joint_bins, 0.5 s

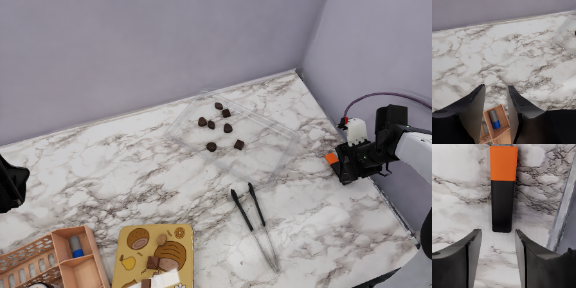R joints -32 107 71 -39 -13 -32, 321 -485 43, 34 5 -94, 3 -100 -5, 41. L joints -6 85 88 -29 5 2, 435 251 336, 89 -17 -42, -19 -98 0, 30. Camera 122 -9 765, 50 -18 -85, -33 -94 0

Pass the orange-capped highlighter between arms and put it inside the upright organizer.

128 133 122 139 128 128 122 128 128 128 128 128 128 88
